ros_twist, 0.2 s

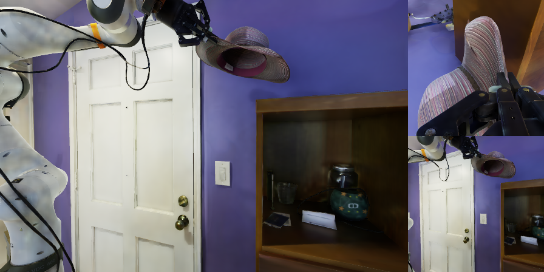R 279 -462 183, 57 -65 -51, -18 50 -85, 5. Camera -148 -711 -84, 83 56 -2, 56 -83 -1

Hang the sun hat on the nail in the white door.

twist: {linear: {x: 0.033, y: 0.137, z: -0.034}, angular: {x: 0.32, y: -0.16, z: -0.20}}
gripper: {position: 0.000}
